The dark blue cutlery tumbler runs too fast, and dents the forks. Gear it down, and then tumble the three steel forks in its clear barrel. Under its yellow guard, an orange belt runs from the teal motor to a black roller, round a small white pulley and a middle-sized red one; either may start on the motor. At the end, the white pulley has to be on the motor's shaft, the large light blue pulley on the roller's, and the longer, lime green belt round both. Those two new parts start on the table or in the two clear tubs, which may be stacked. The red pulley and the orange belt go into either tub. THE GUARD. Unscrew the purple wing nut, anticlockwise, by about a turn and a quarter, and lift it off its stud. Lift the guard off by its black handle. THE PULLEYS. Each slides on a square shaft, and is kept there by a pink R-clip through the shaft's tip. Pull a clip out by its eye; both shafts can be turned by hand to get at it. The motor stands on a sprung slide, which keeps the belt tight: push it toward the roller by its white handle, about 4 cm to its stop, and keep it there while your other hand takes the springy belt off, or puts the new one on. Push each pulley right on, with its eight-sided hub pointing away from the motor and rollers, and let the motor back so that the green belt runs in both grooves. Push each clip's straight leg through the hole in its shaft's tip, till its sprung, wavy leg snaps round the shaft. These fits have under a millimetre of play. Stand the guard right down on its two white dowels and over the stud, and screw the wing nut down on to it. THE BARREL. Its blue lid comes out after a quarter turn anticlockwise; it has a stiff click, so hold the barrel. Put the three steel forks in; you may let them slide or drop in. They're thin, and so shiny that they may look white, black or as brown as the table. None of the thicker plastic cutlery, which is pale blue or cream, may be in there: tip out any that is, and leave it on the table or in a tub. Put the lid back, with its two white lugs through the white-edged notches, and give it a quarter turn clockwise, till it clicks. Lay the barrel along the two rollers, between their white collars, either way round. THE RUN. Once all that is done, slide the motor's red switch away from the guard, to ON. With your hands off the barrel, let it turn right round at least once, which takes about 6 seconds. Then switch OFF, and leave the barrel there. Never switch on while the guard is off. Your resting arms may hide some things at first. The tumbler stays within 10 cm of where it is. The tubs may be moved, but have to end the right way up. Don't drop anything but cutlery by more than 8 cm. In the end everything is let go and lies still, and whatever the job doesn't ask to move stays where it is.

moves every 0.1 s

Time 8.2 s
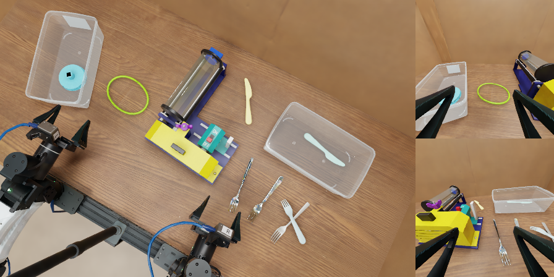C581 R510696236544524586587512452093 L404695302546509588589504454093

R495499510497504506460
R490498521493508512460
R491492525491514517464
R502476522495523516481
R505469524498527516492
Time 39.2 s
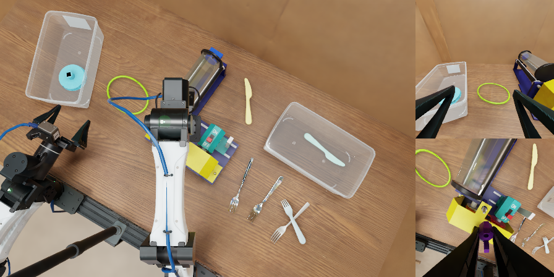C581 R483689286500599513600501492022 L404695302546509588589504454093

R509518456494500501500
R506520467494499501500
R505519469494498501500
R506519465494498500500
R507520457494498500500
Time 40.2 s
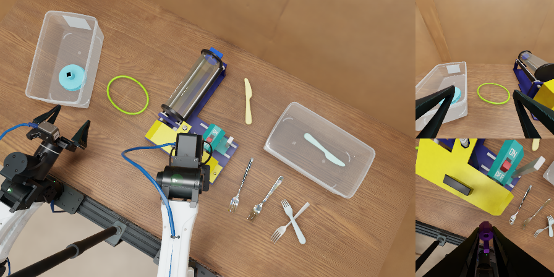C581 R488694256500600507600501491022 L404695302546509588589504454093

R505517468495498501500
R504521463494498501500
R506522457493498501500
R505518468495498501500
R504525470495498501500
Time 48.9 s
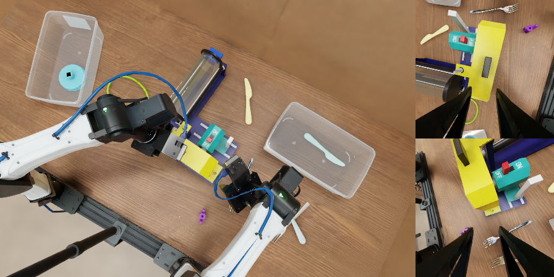C581 R512703253452583527576525559044 L472691279527596491455505411040

R514494540519489503500 L525510490496513505500
R515493543520489503500 L519514492497511504500
R515493540519490502500 L516513492497510503500
R512494538518490502500 L511509492497507502500
R510492536518490502500 L507504494498505500500
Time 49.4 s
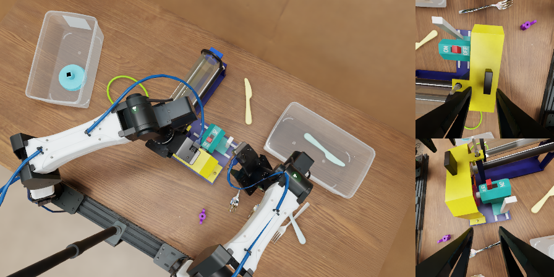C581 R518705265445576535568516572044 L477696277519597487446500416040

R509491535517491502500 L505500494498503499500
R507492530515492502500 L504500494498503499500
R504491523512494501500 L504500494498503499500
R500492520510495501500 L503500494498503499500
R498493518508496501500 L503500495
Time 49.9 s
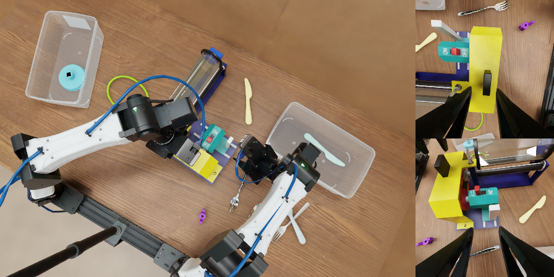C581 R522706272442570540562508578044 L477696277520597486444500417040

R497495518507497501500 L502501497
R496496518506497501500 L502501498
R496496518506497501500 L501502499
R496496518506497500500
R497496518506497500500
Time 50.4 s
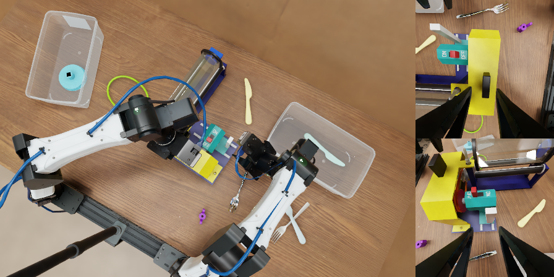C581 R521708275440569541561506579044 L478696276520597485443499418040

R497494515506497501500
R497493513505498501500
R497492511505498500500
R498491510504499500500
R497491510504499500500
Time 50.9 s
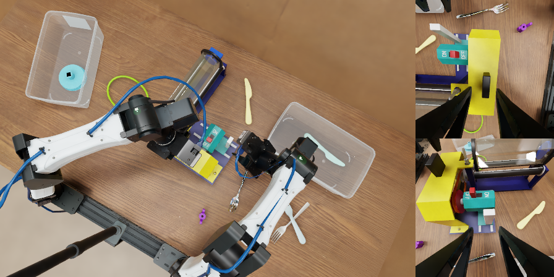C581 R521709277439568541560505580044 L478696276520597485443499418040

R497491510504499500500
R498493508503499500500
R499495505
R500498502
hold
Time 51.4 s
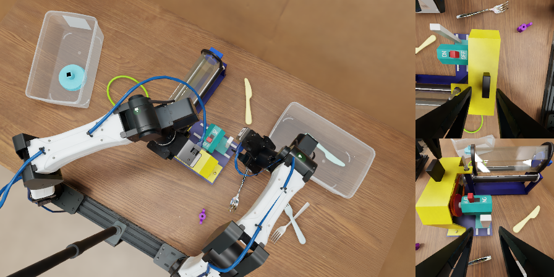C581 R520706279439567543559502581044 L478696276520597485443499418040

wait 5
L500506499
L501511499
L499515498
L496517496500499502500
L495511496
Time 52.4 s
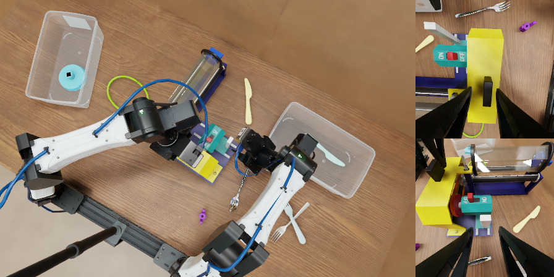C581 R520707279439567543559502581044 L479700275520597485443499418040

L495508497
L495506499
L495507500
L494506500
L494503500
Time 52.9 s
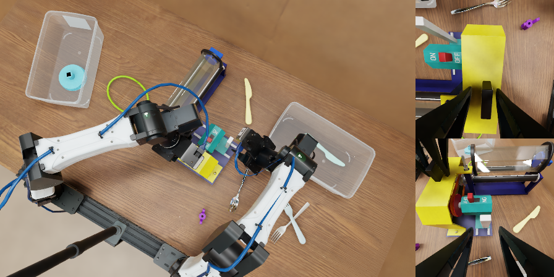C581 R520707279439567543559502581044 L479704275519597484443498418040

L494499500
L494497500
L494496500
L494497500
L494497500
L495497500
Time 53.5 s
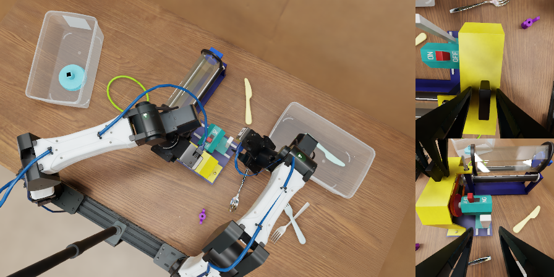C581 R520707279439567543559502581044 L479705275519597484443498418040

L497497501
L498497502
L499497501
L500497501
L500498501
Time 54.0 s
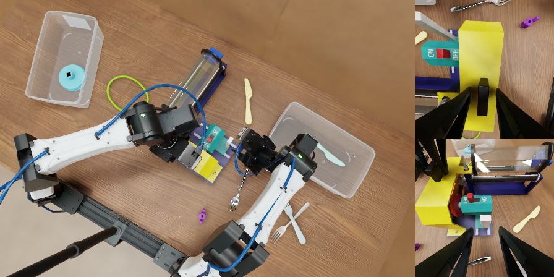C581 R520707279439567543559502581044 L478704275519597485444499417040

hold
hold
L501499501500500499495
L501499500500500499495
L500500500500500499495
L500500500499500500495
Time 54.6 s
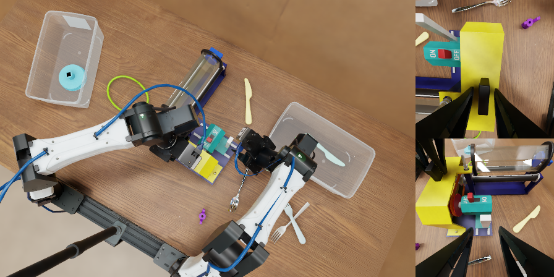C581 R520707279439567543559502581044 L478704275520597486444500417033

L500501500499500500495
L500501500499500500495
L500501500499500500495
L500501500499500500495
L500501499499500500495
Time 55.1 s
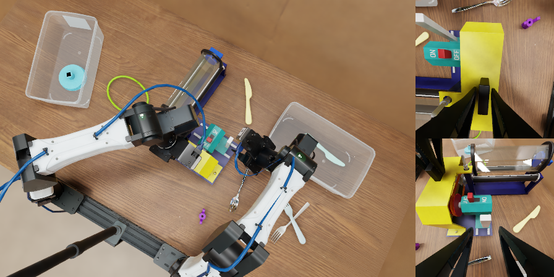C581 R520707279439567543559502581044 L478704275520597486444500417023

L500501499499500500495
L500501499499500500495
L500501499499500500495
L500501499500500500495
L500501499500500500495
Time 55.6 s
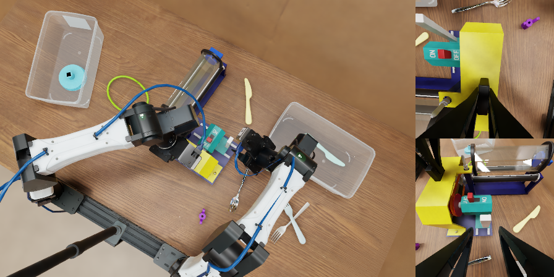C581 R520707279439567543559502581044 L478704275520597486444499417015

L500501500500500500495
L500501500500500500495
L500501500500500500495
L500501500500500501508
hold
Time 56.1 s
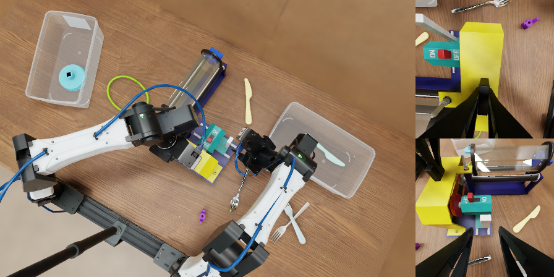C581 R520707279439567543559502581044 L478704275520597486444499417015

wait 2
L500498500
L500494500
L502493501
L503490501
L503489502
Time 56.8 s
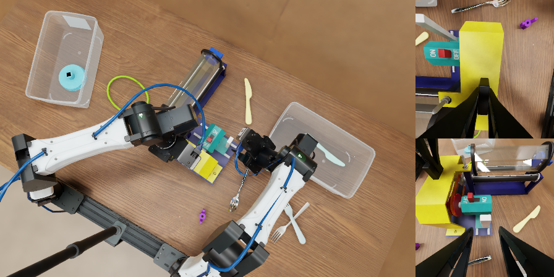C581 R520707279439567543559502581044 L478703275519597485444499417015

L504489502
L504487502
L504484501
L504488501
L504492501
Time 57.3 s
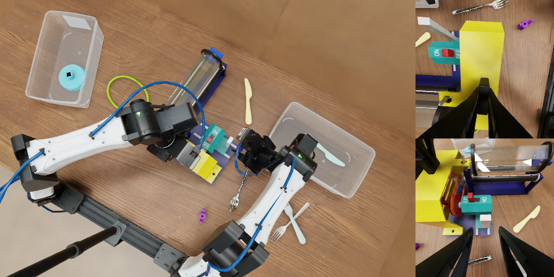C581 R520707279439567543559502581044 L477700275518597485444498417015

L505495502
L505495502
L506495502
L506495502
L505498501
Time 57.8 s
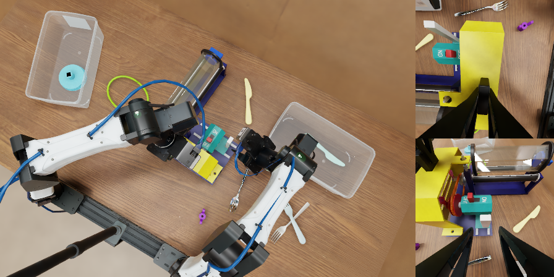C581 R520707279439567543559502581044 L478698275520597486444499417015

L503501501
L501503500
hold
hold
hold
L500495500
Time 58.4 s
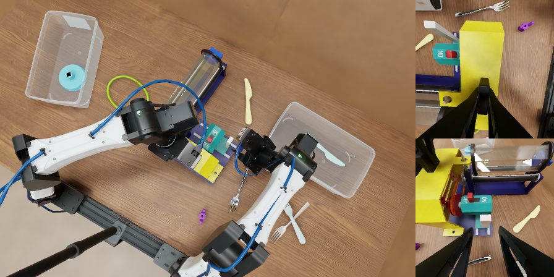C581 R520707279439567543559502581044 L478698275519597486444499417015

L500490500
L501486500
L502485500
L501485499
L501486499
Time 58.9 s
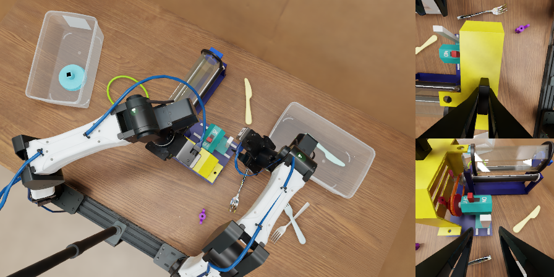C581 R520707279439567543559502581044 L478692275519597486444499417015

L496491491
L491496483
L485498475
L479492471
L477486471501500496500
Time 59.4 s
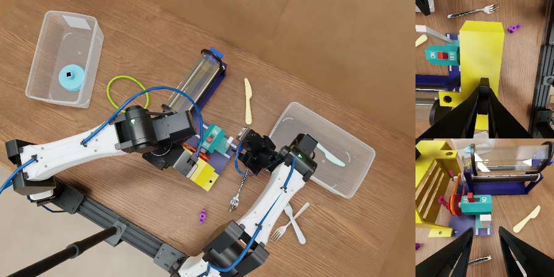C581 R520707279439567543559502581044 L474694268517597484443496418015

L475486472502500496500
L466490482
L458494492501498499500
L457495500502497499500
L457495504502498499500
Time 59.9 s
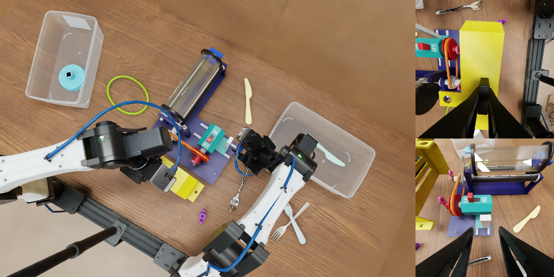C581 R520707279439567543559502581044 L461692261518597484443497418015

L455496509502497498500
L452498511502498499500
L465498508
L466500508502499498500
L460504509501498499500
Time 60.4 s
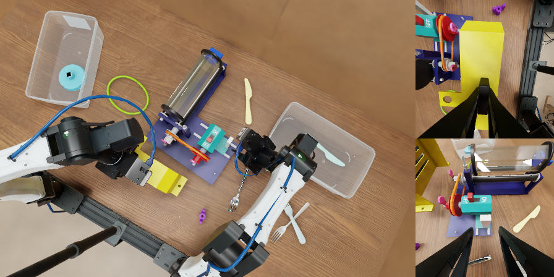C581 R520707279439567543559502581044 L446691265519597486449498414015

L453504511501496499500
L466501508
L467502507500498498500
L462507508499496500500
L455509510499494500500
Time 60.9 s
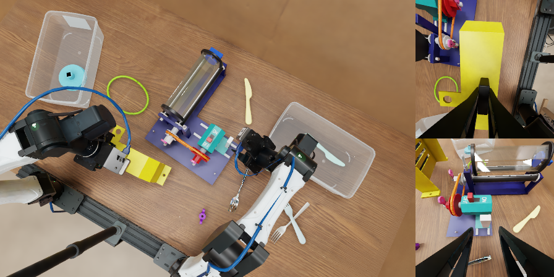C581 R520707279439567543559502581044 L432692271522597489457499409015

L466506505500497499500
L467506505500497499500
L463508507499495499500
L456510510499493500500
L468507504499497499500
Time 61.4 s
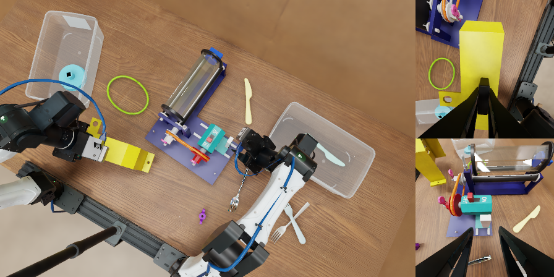C581 R520707279439567543559502581044 L418693276523597492470499405015

L469508503499498499500
L465510505498496499500
L458511508499494499500
L470508502
L471508502500499498500
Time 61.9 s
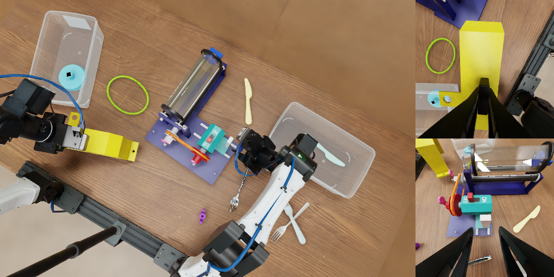C581 R520707279439567543559502581044 L405695282525597495482499402015

L467509503499498498500
L460511506499495499500
L473510501
L477512500499501498500
L479514499499500498500
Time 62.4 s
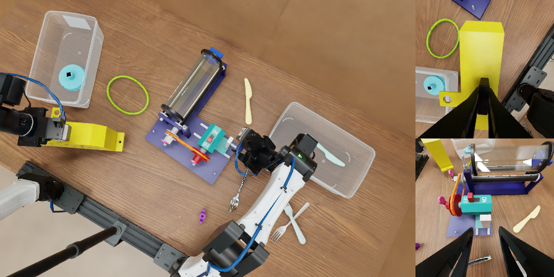C581 R520707279439567543559502581044 L392697286526597497493499400015

L478515499498499499500
L485514497
L492516496498503498500
L497518495499503498500
L500519494499503498500
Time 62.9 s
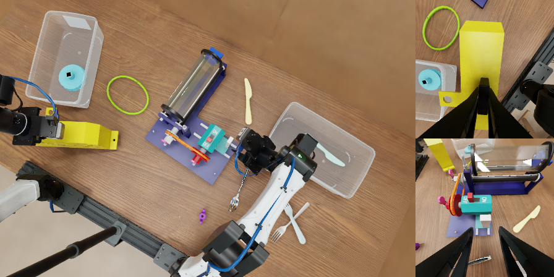C581 R520707279439567543559502581044 L387701288526597497495498400015

L500514493498502498500
L501513493
L501513494
L501515494
L501515494
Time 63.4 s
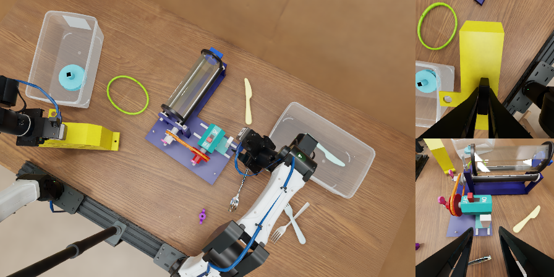C581 R520707279439567543559502581044 L387704287526596497495498400015

L501513493499502499500
L501511493
L501508493
L501508493
L501508493
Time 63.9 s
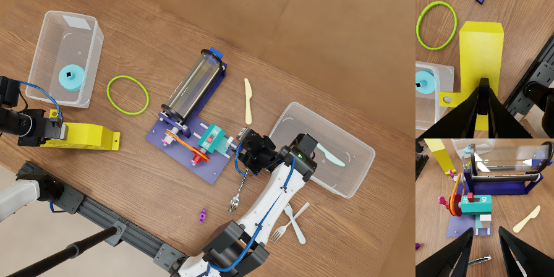C581 R520707279439567543559502581044 L387706287526596497495498400015

L501508493499502499525
L501506494499502499525
L501502496500502499513
hold
hold
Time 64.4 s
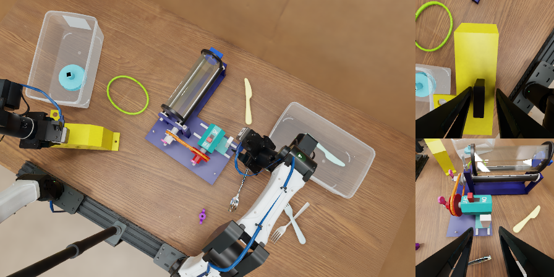C581 R520707279439567543559502581044 L387707286527596495493497400039

hold
hold
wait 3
L499488501
L498476501500499500500
L505466502502498499520
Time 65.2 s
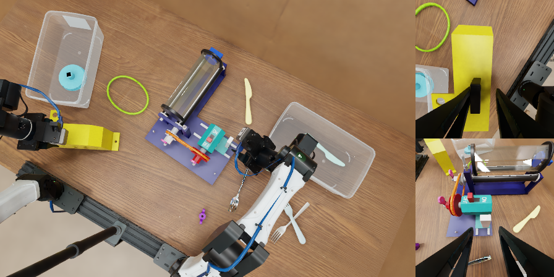C581 R520707279439567543559502581044 L387704284527596493492495400045

L511462505505497498520
L525474500507493495509
L536485496508489492500
L543494492508486490500
L531501489501486492500
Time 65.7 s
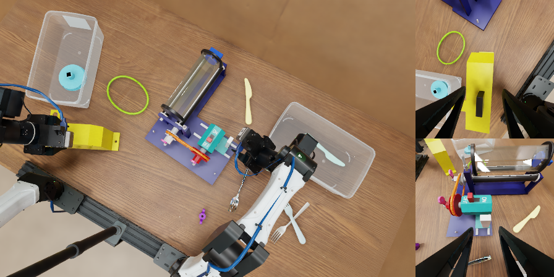C581 R520707279439567543559502581044 L399697283535593508495510401059

L529504488498484493500
L533506489499483492500
L537506487501482492500
L523505491499482495500
L521507494499479496500
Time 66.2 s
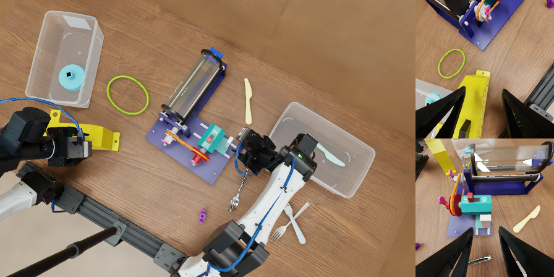C581 R520707279439567543559502581044 L414698278547587516505515401059

L526508496502479496500
L531509493503479495500
L518507499502479497500
L518507502503477496500
L525506503506478495500
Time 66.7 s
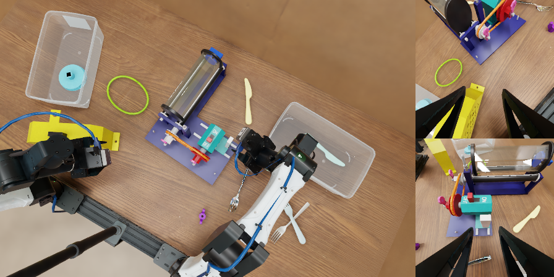C581 R521707279439567543559502581044 L428700272554580525518518403059

L531507500507478494500
L519507505505479497500
L519506506506478496500
L525504505508479493500
L533504501509480491500
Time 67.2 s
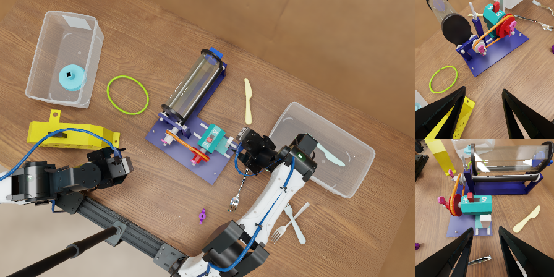C581 R521707279439567543559502581044 L443703268557574536532521408059

L520505505508481494500
L519507505507481493500
L525507504507482489500
L531511500507482488500
L516510503505485493500
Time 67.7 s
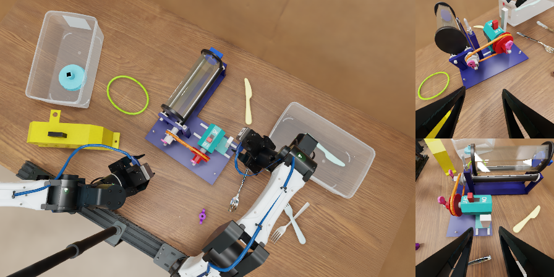C581 R520707279439567543559502581044 L457708265559565548547520414059

L513513504503486491500
L517512504502488486500
L517520500501490487500
L506519502501491494500
L504516502501492495500
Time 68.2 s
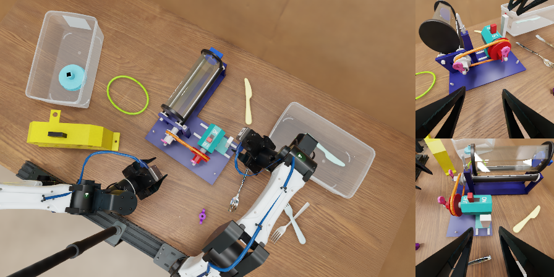C581 R520707279439567543559502581044 L464713263565556552556510418059

L506511502500493493500
L505513501500493494500
L502513502500494496500
L502510502501494496500
L501509502501494496500
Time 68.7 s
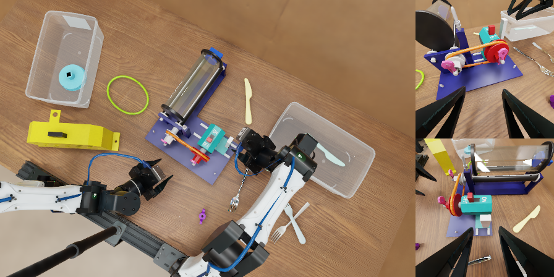C581 R521707279439567543559502581044 L468717263569551552559503419059

L501509502501495496500
L501510502500495497500
L500509502501495498500
L499507502501495499500
L497505502501495499500
